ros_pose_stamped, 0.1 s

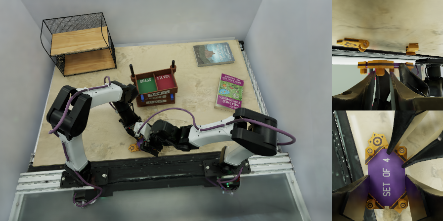R 119 33 53, 21 75 -63, 96 -27 0, 60. L 154 66 59, -50 -29 -82, 50 -87 0, 24. Camera -166 -35 902, 47 -3 -88, -8 -100 -1
right_pose: {position: {x: 0.1192, y: 0.0325, z: 0.0532}, orientation: {x: -0.718, y: -0.547, z: -0.344, w: 0.260}}
right_gripper: {position: 0.0596}
left_pose: {position: {x: 0.1541, y: 0.0662, z: 0.0589}, orientation: {x: 0.922, y: 0.244, z: -0.290, w: 0.078}}
left_gripper: {position: 0.0242}

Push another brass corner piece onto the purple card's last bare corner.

right_pose: {position: {x: 0.1172, y: 0.0306, z: 0.0512}, orientation: {x: -0.720, y: -0.549, z: -0.336, w: 0.260}}
right_gripper: {position: 0.0187}
left_pose: {position: {x: 0.1587, y: 0.0765, z: 0.0641}, orientation: {x: 0.928, y: 0.242, z: -0.275, w: 0.068}}
left_gripper: {position: 0.0244}
